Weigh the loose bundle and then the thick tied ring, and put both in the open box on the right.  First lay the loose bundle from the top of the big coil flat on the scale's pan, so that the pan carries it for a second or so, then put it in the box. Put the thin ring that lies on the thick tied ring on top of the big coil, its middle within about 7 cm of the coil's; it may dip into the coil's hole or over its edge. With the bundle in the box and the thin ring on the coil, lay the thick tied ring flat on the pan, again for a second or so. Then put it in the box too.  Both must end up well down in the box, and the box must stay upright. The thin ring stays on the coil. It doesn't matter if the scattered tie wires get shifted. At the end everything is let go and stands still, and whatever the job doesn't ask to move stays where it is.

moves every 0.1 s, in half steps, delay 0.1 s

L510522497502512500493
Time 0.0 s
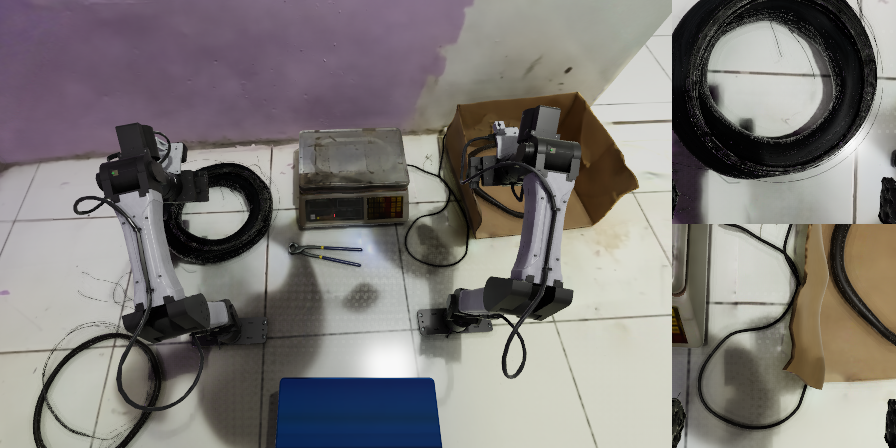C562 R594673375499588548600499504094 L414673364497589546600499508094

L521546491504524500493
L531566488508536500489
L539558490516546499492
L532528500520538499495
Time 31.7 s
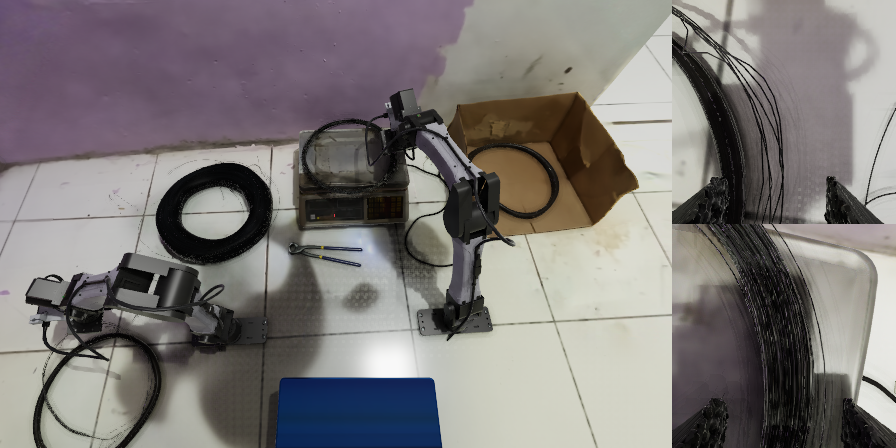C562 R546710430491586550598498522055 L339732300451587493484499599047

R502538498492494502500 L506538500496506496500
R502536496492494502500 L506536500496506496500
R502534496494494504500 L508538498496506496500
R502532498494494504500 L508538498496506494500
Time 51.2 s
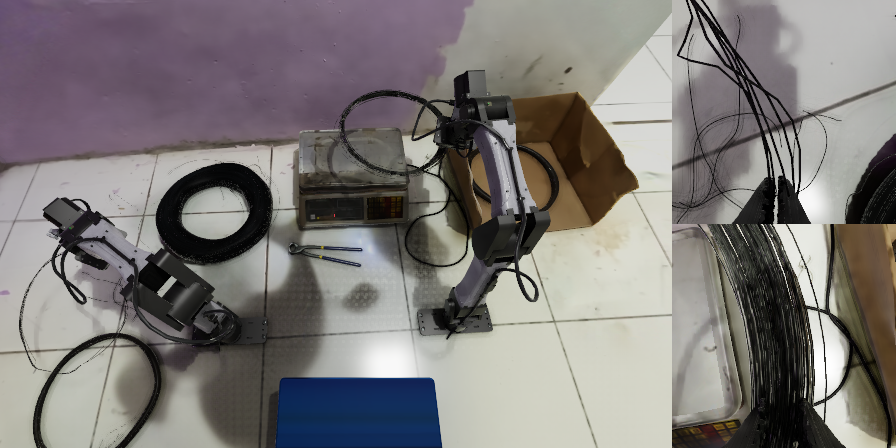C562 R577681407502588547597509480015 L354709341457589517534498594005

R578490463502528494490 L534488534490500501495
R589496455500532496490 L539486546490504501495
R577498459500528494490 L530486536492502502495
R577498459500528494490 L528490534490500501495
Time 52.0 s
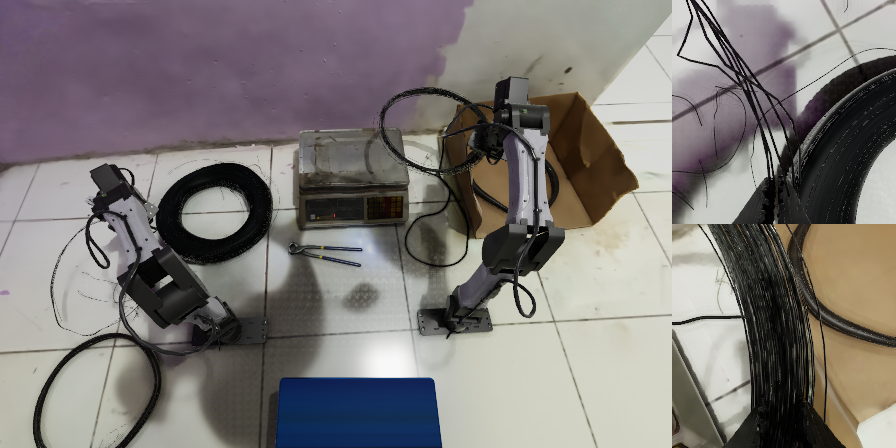C562 R601680400517588544588507453015 L370709360461590521546499589005

R569500458496530494490 L530496534488502501495
R577500455496534496490 L539496546488504503495
R565500458494528494490 L532498532488504503495
R565502458494530494490 L530498528488502503495
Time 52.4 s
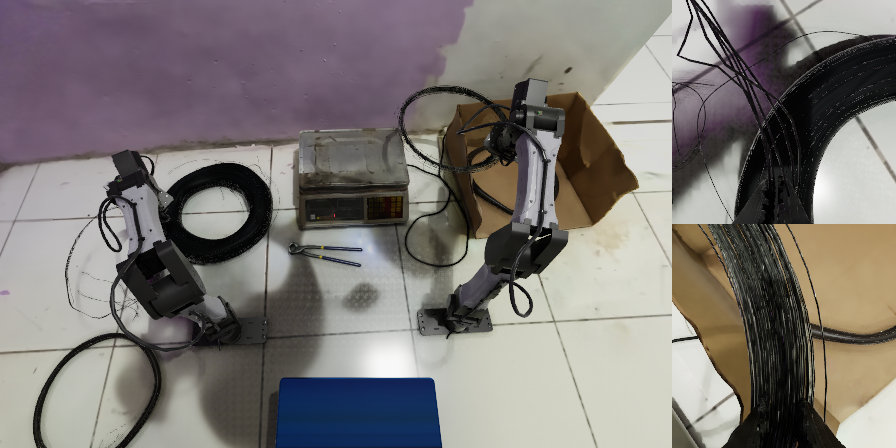C562 R611680398524588542581506441015 L377709369463590523552500586005

R563502460492530496490 L532498530488502503495
R571502458492534496490 L542500541488504503495
R560502462490530495490 L534500530488504503495
R560504468490530495490 L532502526488502503495
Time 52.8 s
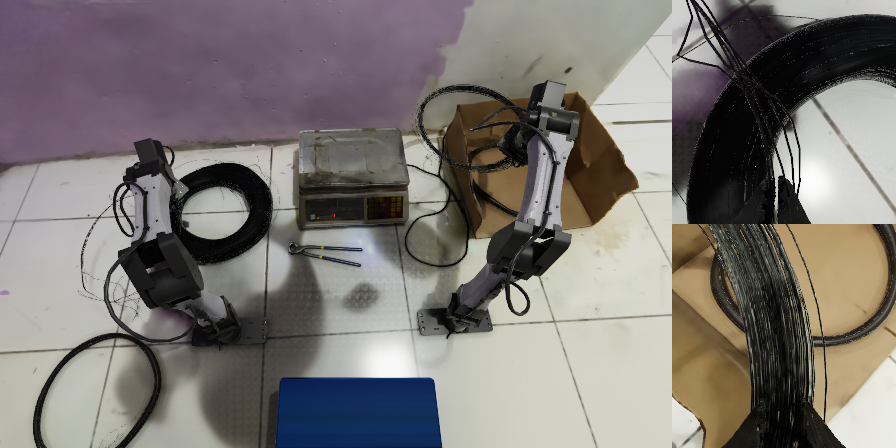C562 R621679394530587539572506431015 L386710378466591524557500582005

R560510472486532497490 L534500528488502505495
R568518472484536499490 L544502539486506505495
R558520473484530499490 L534502528488504505495
R566520468484532497490 L533504524488504505495
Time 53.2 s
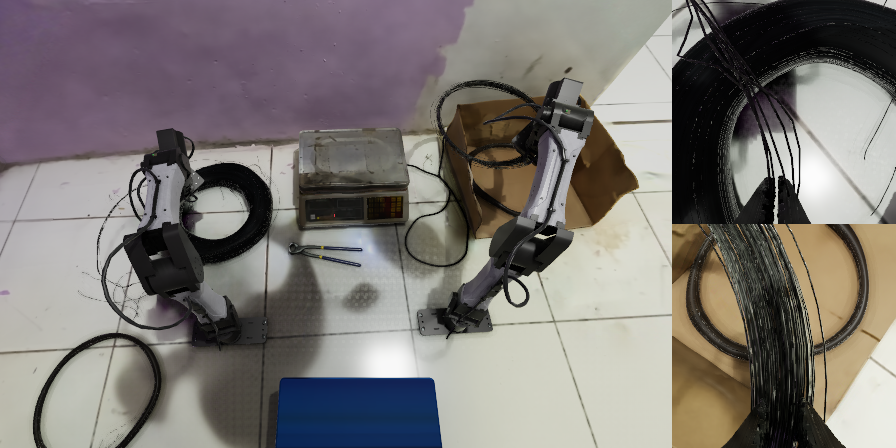C562 R629678393535587535562506422015 L395710386468591525562500578005

R574516464484534497490 L535504524488502507495
R586512467484536497490 L544504537488506507495
R574514468486532497490 L536504528488504507495
R570520466484532497490 L535506524488504507495
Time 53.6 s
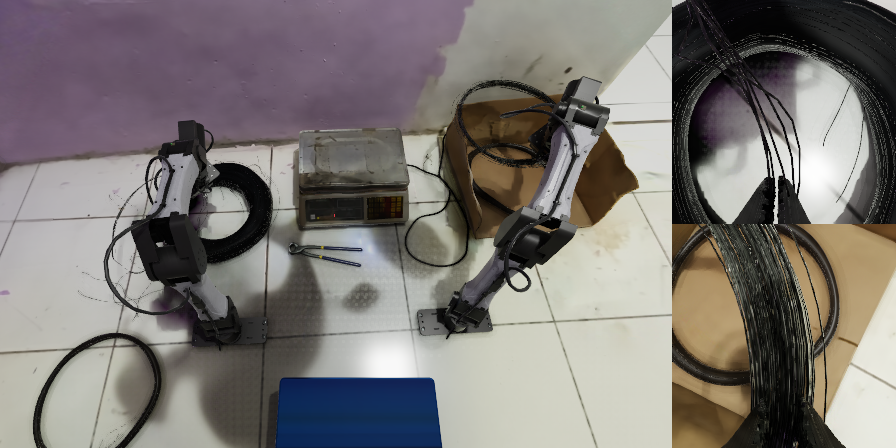C562 R640678392539588528550506413015 L404711393470592527567500574005

R566526464482532499490 L532506526487504509495
R572526466482534499490 L542506537485506509495
R560524468484530499490 L532508526485504509495
R550544465482526499490 L533508524485504509495
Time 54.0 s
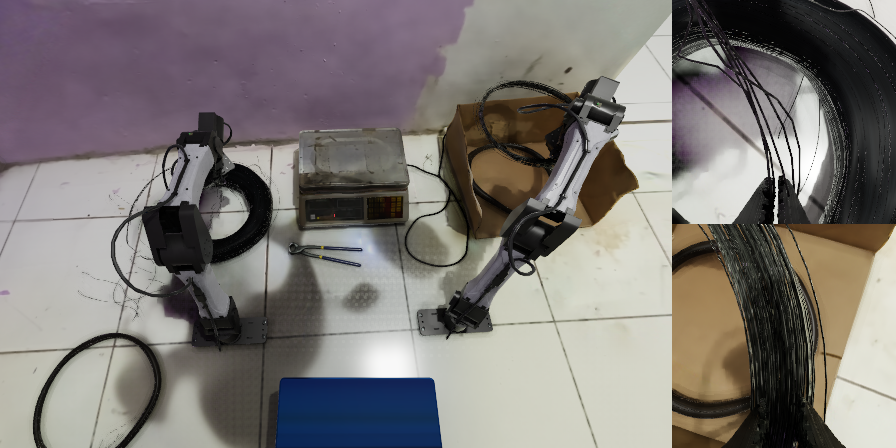C562 R651680391542588522537505407015 L414712401472592528572501570005

R540562464482520499490 L533510522485504509495
R538578468484516499490 L542510533487506509495
R534570474486512497490 L533510522487506509495
R529560480492510494490 L527526518485506511495
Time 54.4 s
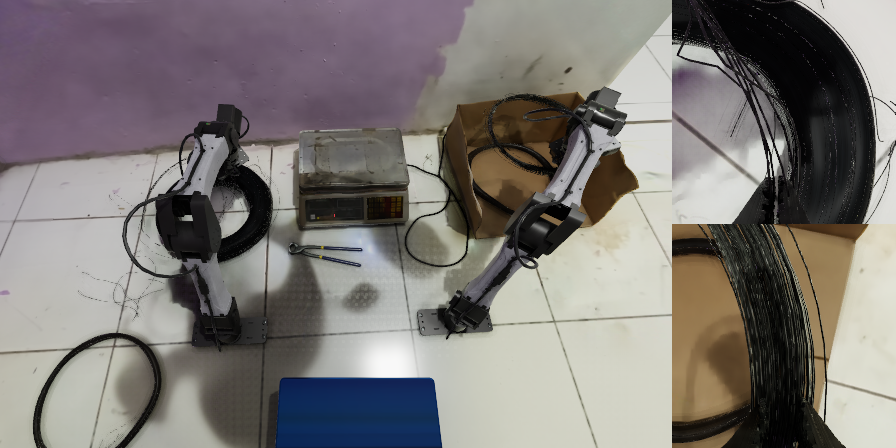C562 R656690388540591512529500404015 L423713409474592529576501565005

R523554487499508488490 L523538517485504511495
R519566491501506486490 L529548526485506511495
R513544485501504486490 L523542519487506511495
R515534487503504484490 L508548508489502509495
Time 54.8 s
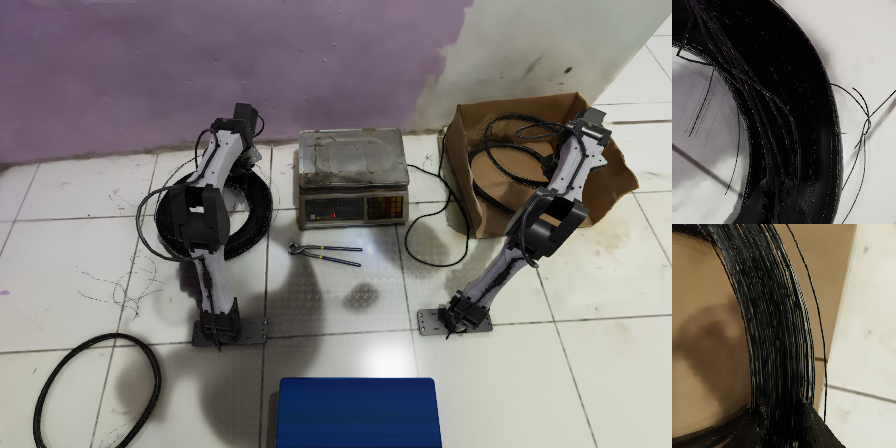C562 R657705387538592507527497404015 L430719413475593527579503561005

R517532491507504482490 L492554504493498510495
R515542491507504482490 L486570501493496510495
R513534487503504484490 L484570499493496510495
R513540489503504486490 L484552499493496510495
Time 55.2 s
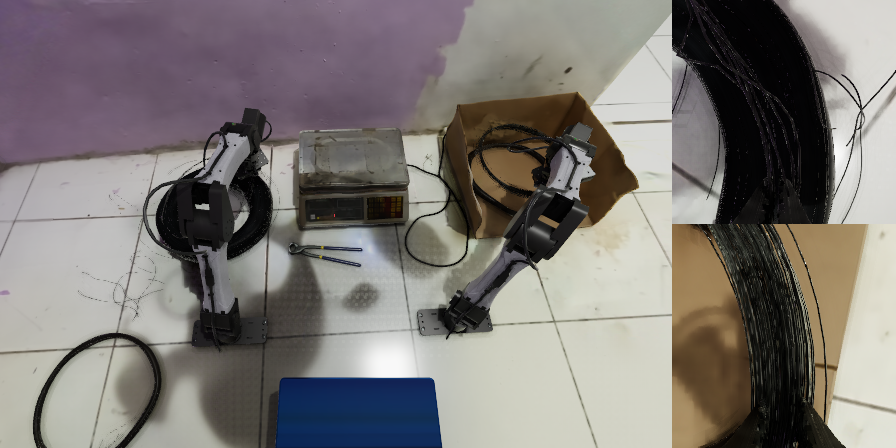C562 R657716387539592508527498404015 L433725414476594525580505560005

R515544491503502486490 L484530503495496510495
R513552491503502486490 L484518501497496510495
R511546489501502488490 L482518497495496510495
R511540489501502488490 L482518495493496510495
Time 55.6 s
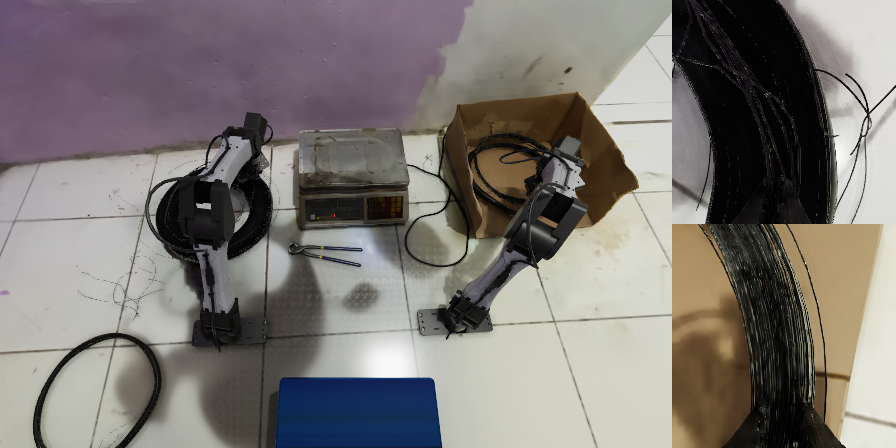C562 R657727387540591509527498404015 L433728415476594526580504560005

R512534493501502488490 L482518493493496512495
R513532491499502490490 L484518493493498510495
R509532489496502492490 L486512493494498508495
R507532486494502492490 L492506494496500504495
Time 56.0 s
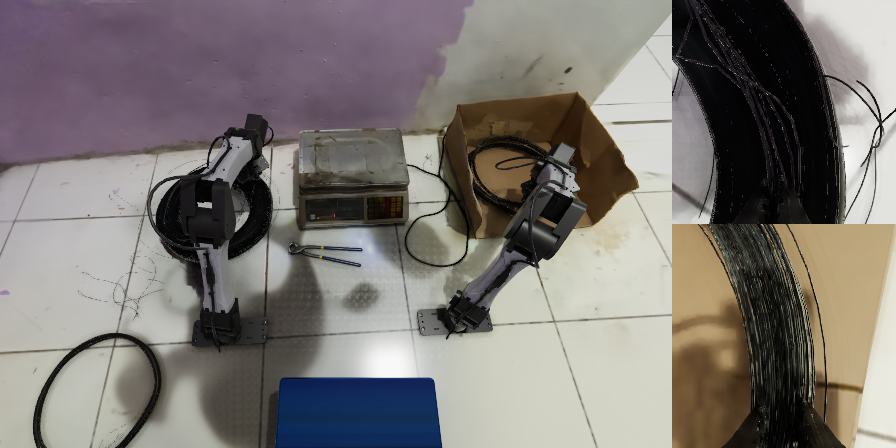C562 R658731388542590512527501404015 L432730415473593525579507561005

R505536482492502494490 L494502494
R503538480490502495490 L496500496
R503540480490502495490
R503542480490502495490
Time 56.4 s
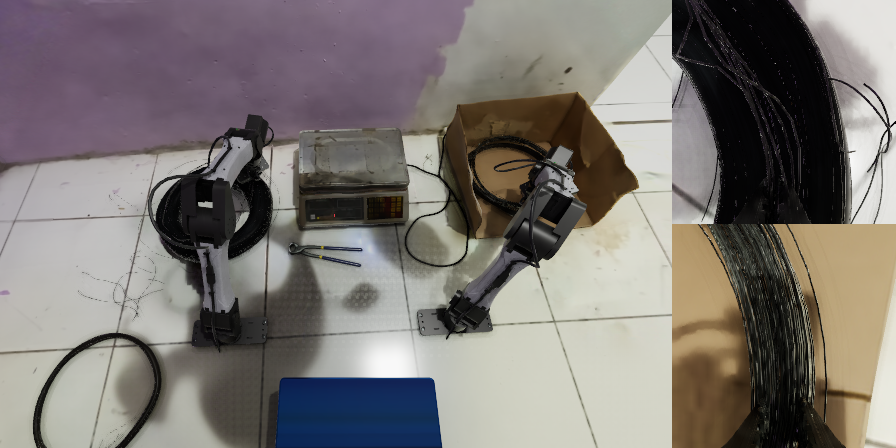C562 R658733388543589514527502404015 L431730415471593524579508561005

R503542480488502497490
R501536478488502497490
R501530478488502497490
R501524478490502495490
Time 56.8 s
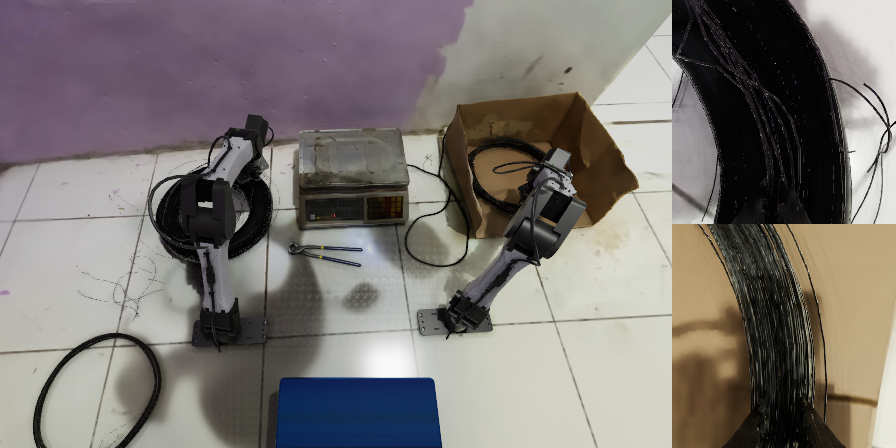C562 R658735388543589514527502404015 L431730415471593524579508561005

R501524480490502495490
R501524478490502497490
R501520478488502497490
R503512484490502497490
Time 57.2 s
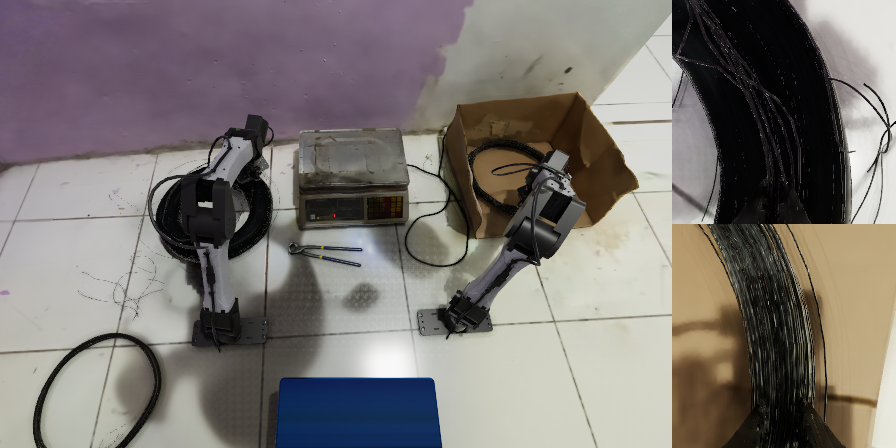C562 R658737387544589513526501404015 L431730415471593524579508561005

R501512486492502498490
R497512488492502500490
R495512488494500502490
R495510488492500502490
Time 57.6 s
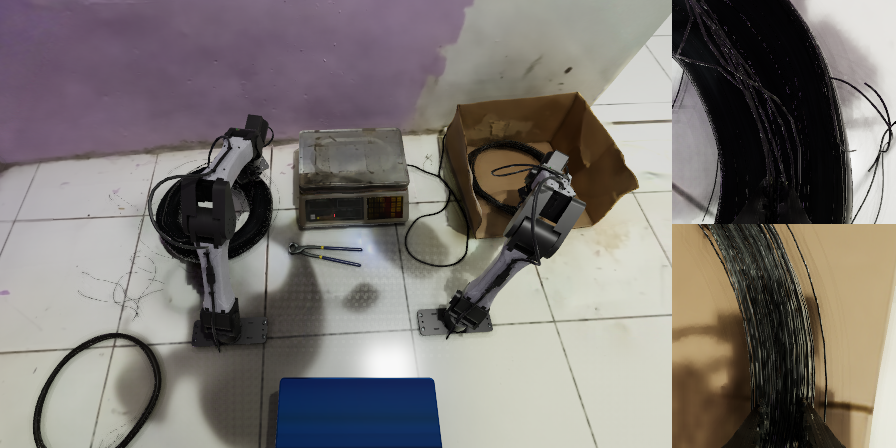C562 R659737387546588512526500403015 L431730414471593524579509561005

R497510486492500502490
R495510488494500502490
R497510488494500502490
R495510488494500502490
R495510488494500502490
R495508488494500502490
R497508488494500502490
R497508488494500504490
R495508490494500504490
R495508490494500502490
R495508490494500502490
R495508490494500502490
R497506490494500502490
R497506490494500502490
R497506490494500502490
R496506492
R498506492
R498504492
R498504494
R498504494
R496504494
R498504494
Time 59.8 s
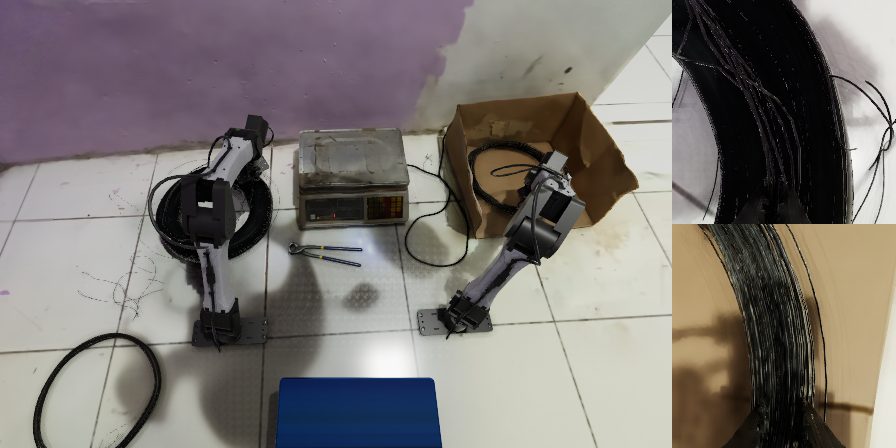C562 R659737387546588512525500403015 L431730414472593524579509561005

R498504494
R496504494
R498504494
R498504496
R496504496
R498504496
R498502496
R498502498
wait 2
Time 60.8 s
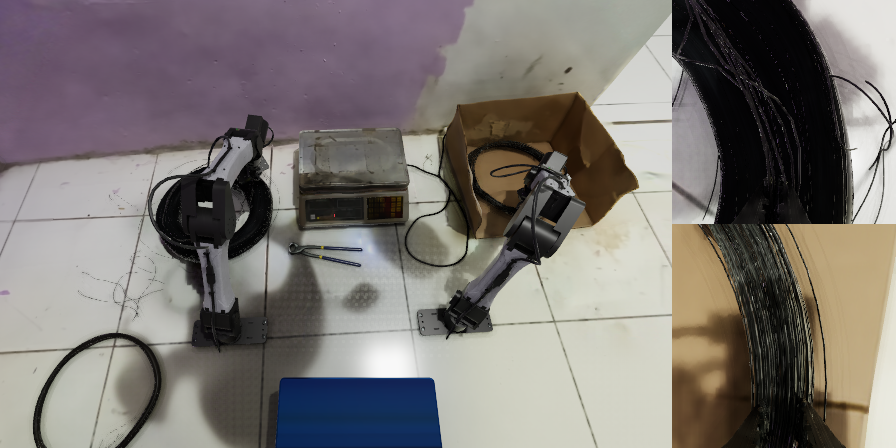C562 R659737386546588511525498403015 L431730414472593524579509561005

hold
R498500500500500502532 L500500500500500500532
R498500500500500502532 L500498500500500500532
R500498506504500502524 L500500500500500500522
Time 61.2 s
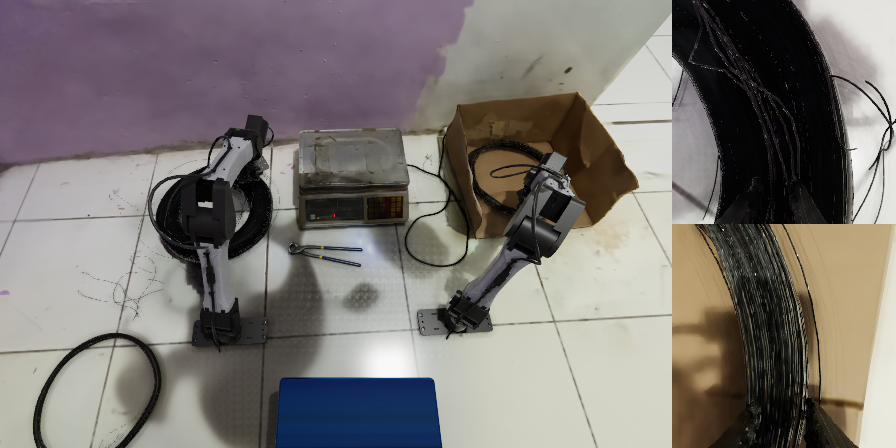C562 R658739384545589507525495403034 L431730414472593524579509561025

R509482525514498497500
R510478529516498495500
R508480529516498495500
R489446521514498497500 L513462491
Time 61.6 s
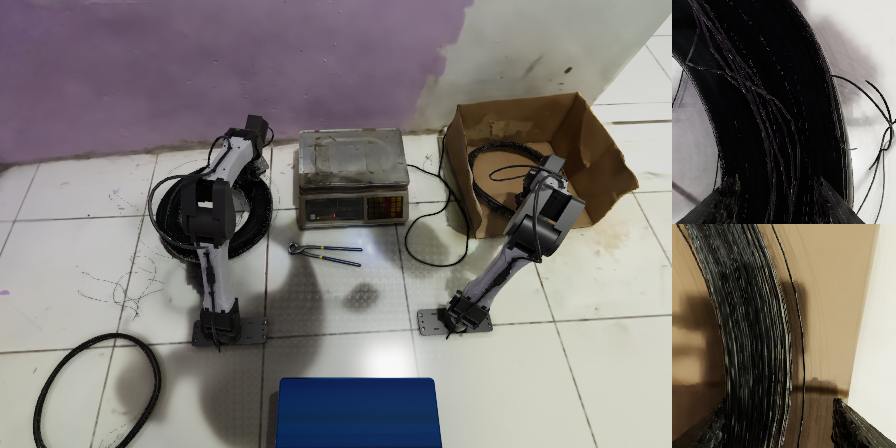C562 R658740382544590503525492403046 L431730414472593524579509561036

R471410516514498497500 L523426481
R453378511514498497500 L532388476
R440356506514500497500 L541358476508498498500
R451390507510500499500 L529384480508496498500
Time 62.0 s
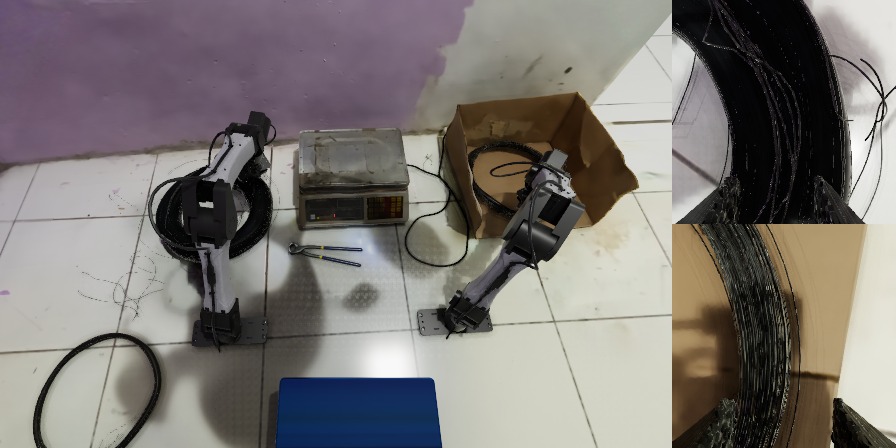C562 R655731383545589507525495403046 L434724412472594521580511559036

R466438500 L511424481506494500500
R480476493 L497466484502494502500
R486488493 L496482492502494502500
R490486499 L496480498504494500500
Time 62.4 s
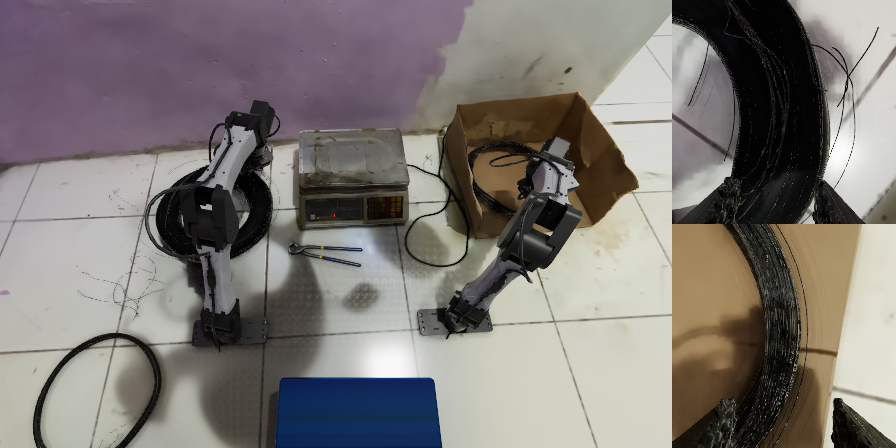C562 R651722384545589509526497404046 L437714410472593522580510559036

R492484502 L496480502506494500500
R494482506 L496480504506496500500
R496482506 L498480506508496500500
R500484506 L498482506506498500500
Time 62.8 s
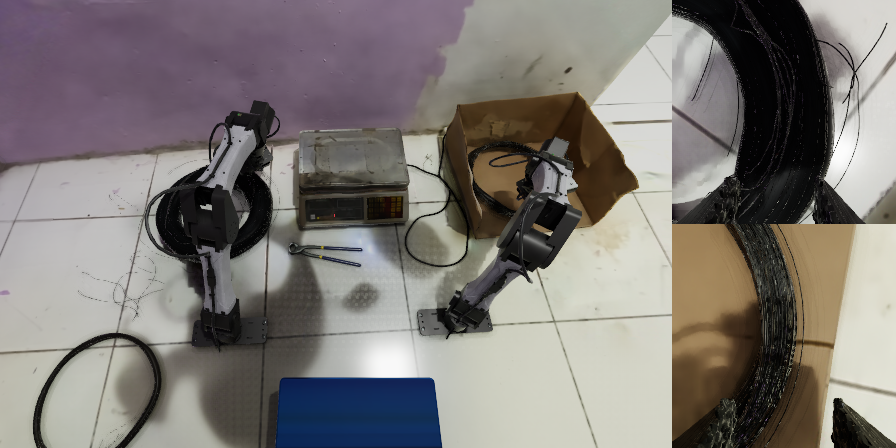C562 R650722383544589508525496403046 L437714409472594521579510560036

R500488502 L498486506
R502490502 L498490504
R502494502 L496496502
hold
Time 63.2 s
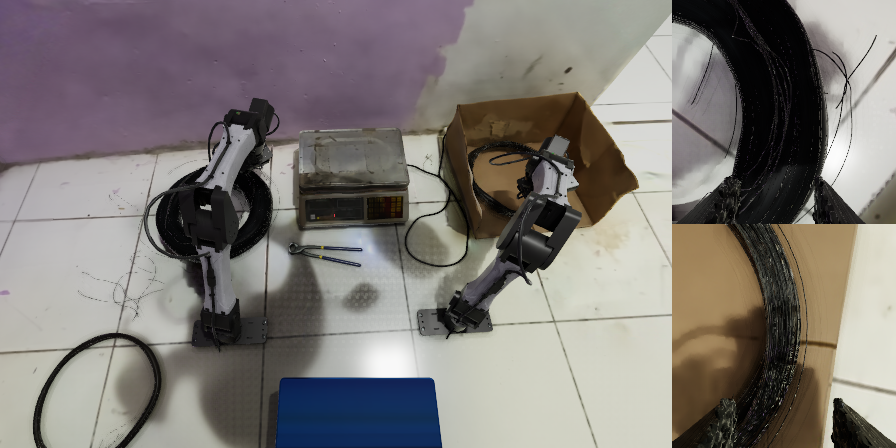C562 R650720384545589510525498403046 L437712410472593523579509561036

hold
hold
R497478490500490498500 L479500477500496502500
R491452479500480496500 L459500455502492502500
R487440475502474496500 L449502447502490502500
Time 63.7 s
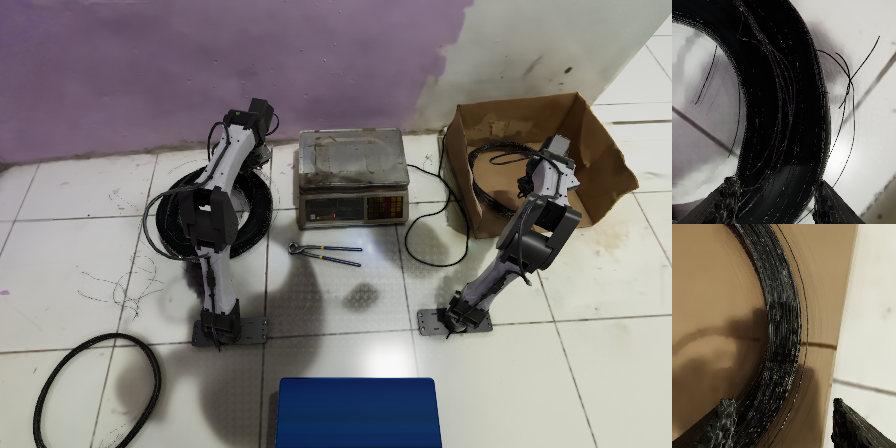C562 R650718384546588511526499403046 L436711407471593522579510561036

R486438469500468498500 L439502450506486500500
R482450467496464502500 L438506460510484501500
R482456465494462504500 L437514454508484500500
R483472475494468506500 L454512471508488500500
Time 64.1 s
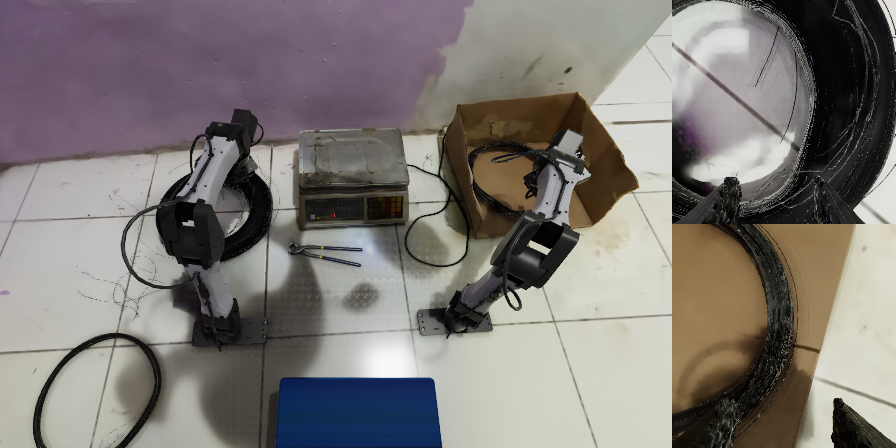C562 R648705379549585519538499407046 L427710396469593520574511566036

R481466479496466506500 L452510473508488500500
R481456481498464504500 L450512469508488500500
R479444477500460504500 L439516454506486500500
R483452483502466502500 L450512465506490500500
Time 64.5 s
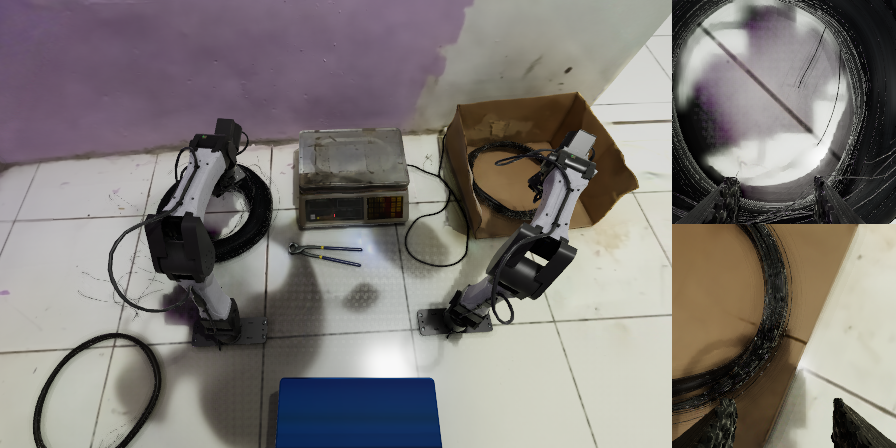C562 R646697375546586524550497413046 L418709388467592520569509572036

R475460490502464502500 L452510467508490502500
R464470496500462504500 L450512465506492502500
R458468495500460506500 L439516454504490502500
R468470498502466504500 L450512467504494502500
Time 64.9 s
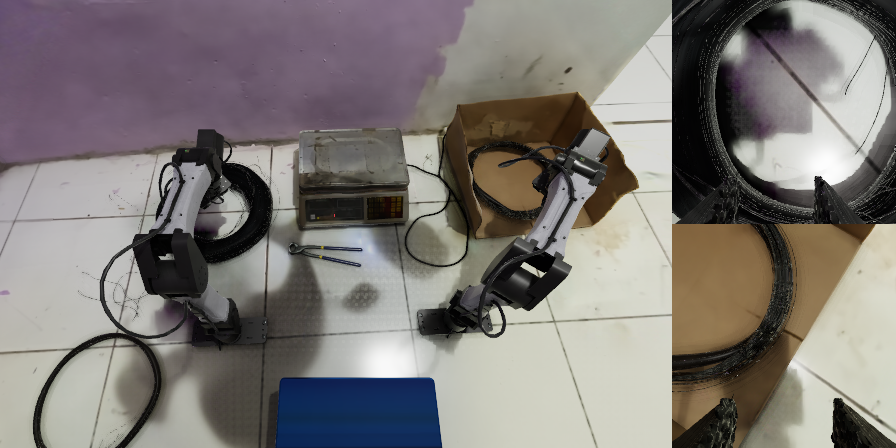C562 R643689372544585530561497421047 L410709379465592519562507578036

R462474502502466504500 L452512467504494502505
R455484507502464506500 L452516463504496502505
R445486511500460506500 L441518450504492502500
R453488513502466506500 L454516463
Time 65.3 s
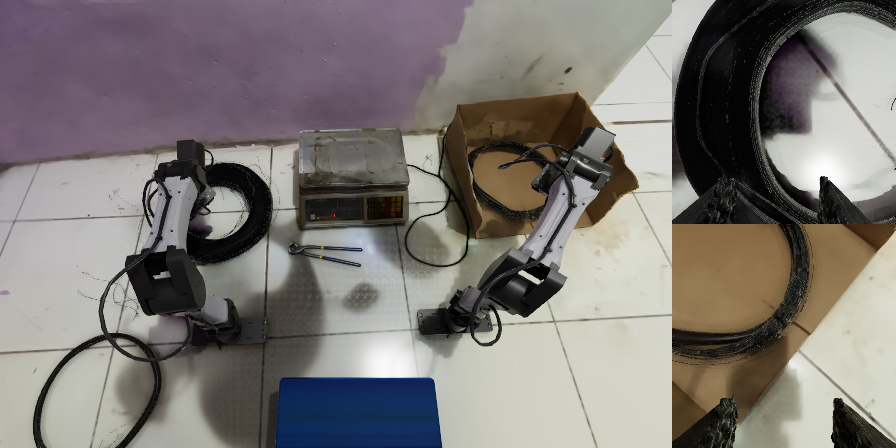C562 R638684370540585536571496430047 L401708370462591518556507582041

R445490519502464506500 L458516467504496502500
R436494524502462506500 L458520463504496500500
R424496527502458506500 L449524449502494500500
R438496524504464506500 L460520464504496500500
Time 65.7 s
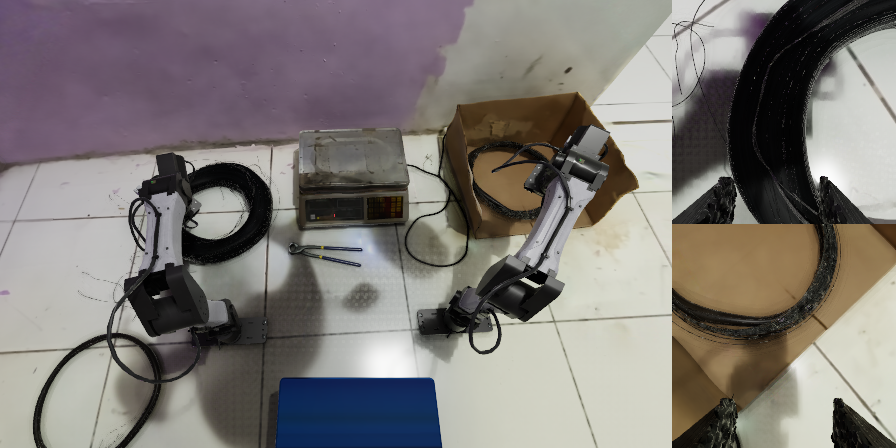C562 R631682371534585540580496440047 L393708360459590517550507586041

R439496522504464506500 L466520468504498498500
R435498522502464506500 L464524464506498498500
R422498527502460506500 L457528449506496498500
R436500524502466506500 L468524466506500496500
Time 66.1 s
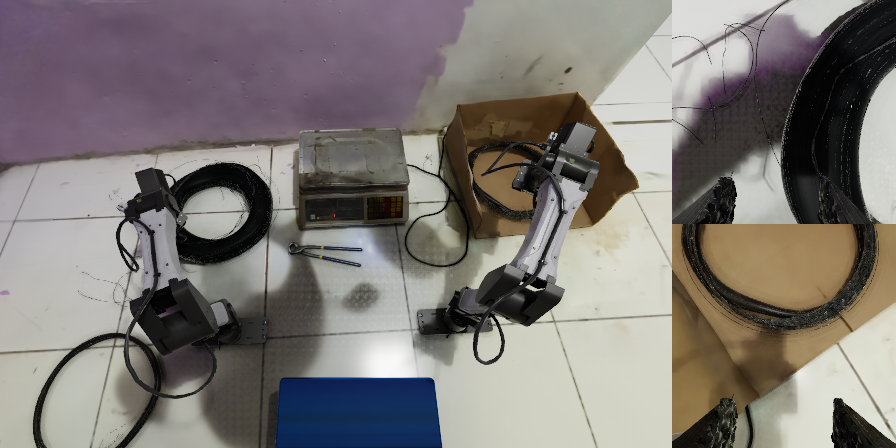C562 R622681373527585544588496453047 L386709350456589514542507590041

R439498522502466506500 L472524470506502496500
R435496522502466506500 L470528468506500496500
R422494527504460506500 L463534452506496498500
R437496522504466506500 L472526468508500498500
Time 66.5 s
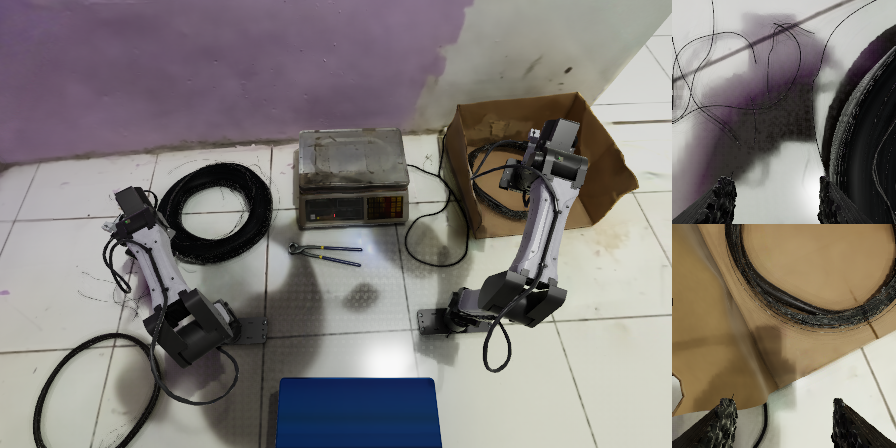C562 R613680375520586547594496466047 L380710339454588511535507593041

R437494520504468506500 L474526470510502499506
R433494522502466506500 L472528468510502499506
R420494525502460506500 L467534452510498501500
R437496522502468508500 L474528470508504500500
